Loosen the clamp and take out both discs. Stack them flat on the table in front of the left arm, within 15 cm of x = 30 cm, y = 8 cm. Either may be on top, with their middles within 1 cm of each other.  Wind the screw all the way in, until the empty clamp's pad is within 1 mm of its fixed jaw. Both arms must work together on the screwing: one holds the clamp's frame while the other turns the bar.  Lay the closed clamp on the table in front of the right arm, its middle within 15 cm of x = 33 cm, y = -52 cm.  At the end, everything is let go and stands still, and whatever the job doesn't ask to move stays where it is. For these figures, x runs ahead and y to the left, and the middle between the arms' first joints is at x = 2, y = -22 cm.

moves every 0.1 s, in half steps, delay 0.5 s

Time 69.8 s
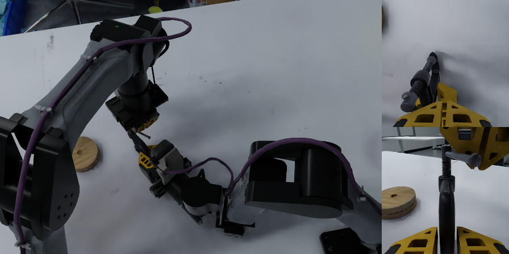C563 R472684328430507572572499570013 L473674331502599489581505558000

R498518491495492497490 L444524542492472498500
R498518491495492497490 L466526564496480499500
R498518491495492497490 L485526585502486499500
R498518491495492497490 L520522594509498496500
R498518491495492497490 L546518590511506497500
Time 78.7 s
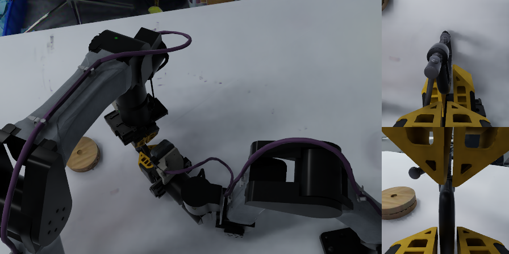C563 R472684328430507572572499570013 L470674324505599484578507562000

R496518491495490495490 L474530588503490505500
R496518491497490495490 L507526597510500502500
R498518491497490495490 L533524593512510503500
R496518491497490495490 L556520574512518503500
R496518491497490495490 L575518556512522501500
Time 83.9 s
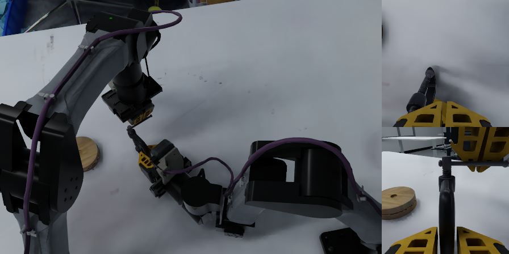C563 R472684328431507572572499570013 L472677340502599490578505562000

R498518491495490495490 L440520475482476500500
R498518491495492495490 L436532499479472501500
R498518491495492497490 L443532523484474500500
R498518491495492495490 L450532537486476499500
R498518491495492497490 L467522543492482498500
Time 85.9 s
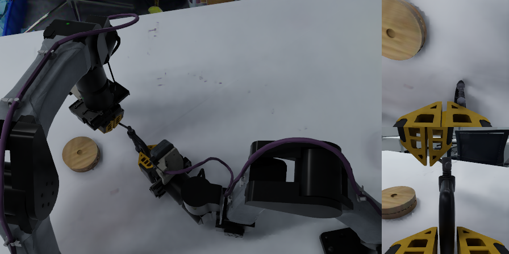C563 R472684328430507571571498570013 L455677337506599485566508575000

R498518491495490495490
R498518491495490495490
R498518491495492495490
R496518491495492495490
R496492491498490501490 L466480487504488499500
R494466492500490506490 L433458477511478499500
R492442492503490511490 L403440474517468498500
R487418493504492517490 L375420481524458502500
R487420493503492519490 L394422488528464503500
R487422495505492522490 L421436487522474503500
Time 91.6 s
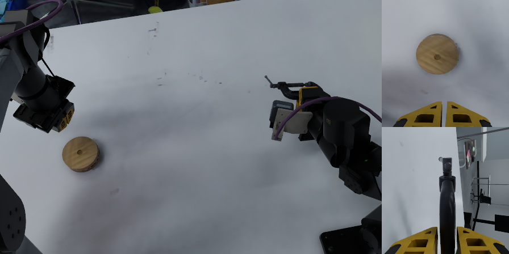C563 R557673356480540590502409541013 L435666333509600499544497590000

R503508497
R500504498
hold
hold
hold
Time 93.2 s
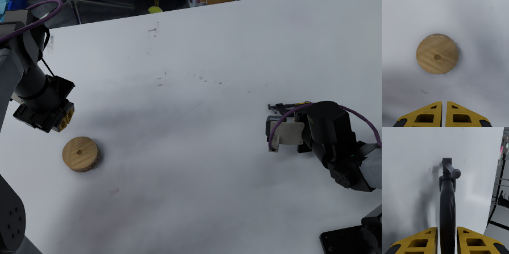C563 R558690357487559580491419558013 L435666333509600499544497590000

R498494518
R497496512
R497496512
R499496512500500498520
R497496512500500498520
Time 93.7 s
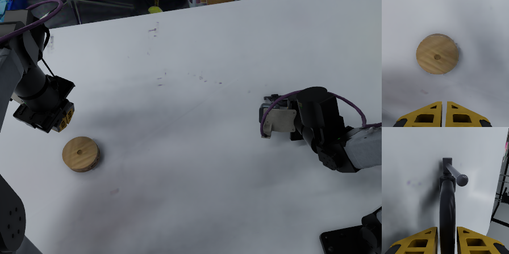C563 R556691364490560579492420559013 L435666333509600499544497590000

R500496510500500498517
R499498504
hold
hold
hold
hold
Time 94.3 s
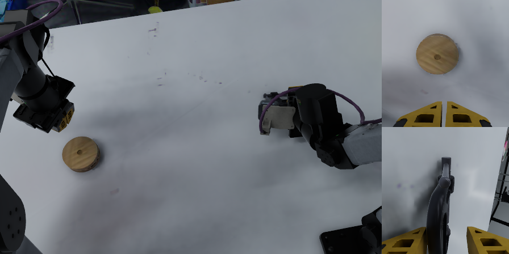C563 R556690365490559580492419559032 L435666333509600499544497590000

hold
hold
hold
hold
R504500491
R506500483498504500500
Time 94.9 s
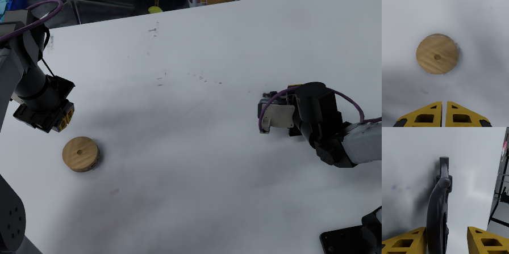C563 R556690365490560580491420559032 L435666333509600499544497590000

R511502466
R514500450
R520502435495506497500
R525508426492506492500
R525486432490506491500
R529468433488506491500
R520450453497506497500
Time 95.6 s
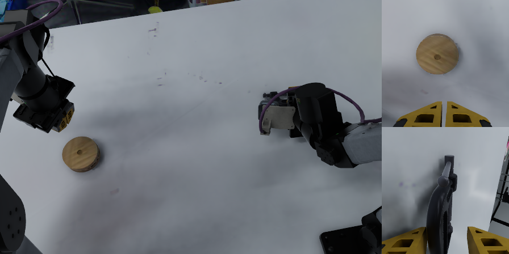C563 R556690362490561579491421560032 L435666333509600499544497590000

R509442473503504503500
R505466487
R506488491
R506502491499506498500
R506502493
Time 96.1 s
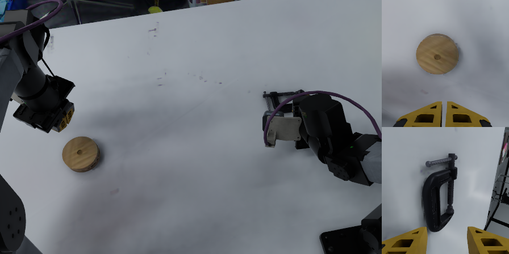C563 R557681353489560579491420559032 L435666333509600499544497590000

R503498495
R505498495
R503498497
R502496499
R502496500
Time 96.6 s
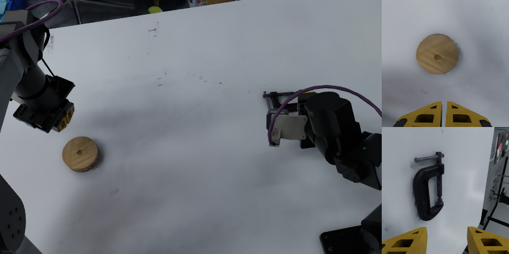C563 R557678352490560580491420559032 L435666333509600499544497590000

R500496500
R500496500
hold
hold
hold
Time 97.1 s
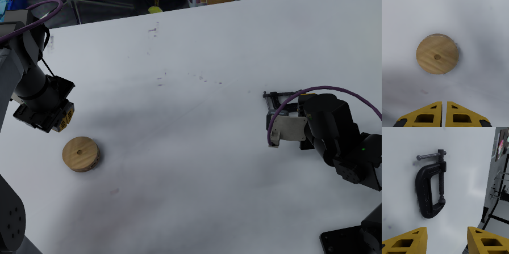C563 R558678352492560580492420559032 L435666333509600499544497590000

hold
hold
hold
hold
hold
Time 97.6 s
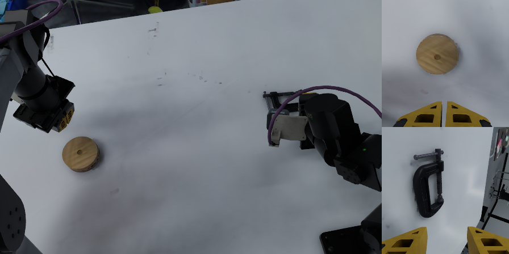C563 R558678352492559580492419559032 L435666333509600499544497590000

hold
hold
hold
hold
hold
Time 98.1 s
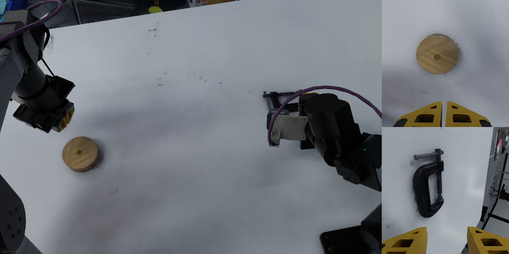C563 R558678352492559580492419559032 L435666333509600499544497590000

hold
hold
hold
hold
hold
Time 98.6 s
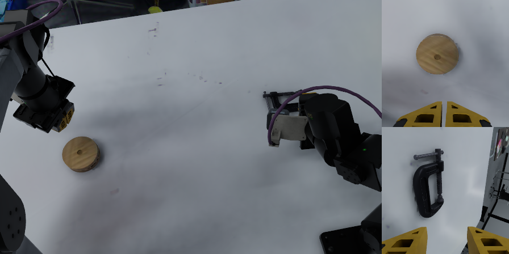C563 R558678352492559580492419559032 L435666333509600499544497590000

done
